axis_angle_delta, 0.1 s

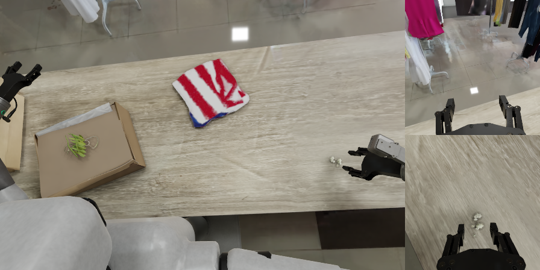R 231 -567 81, 30 55 -78, 88 -48 0, 43. L 563 412 226, 93 -25 -27, -25 -97 5, 72. Camera 124 -220 865, 26 11 -96, -3 -99 -12

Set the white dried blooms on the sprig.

right position: -0.2 -0.3 -0.2; rotation: -0.58 0.80 -0.17 0.4; gripper: 4.4
left position: 0.0 0.0 0.0
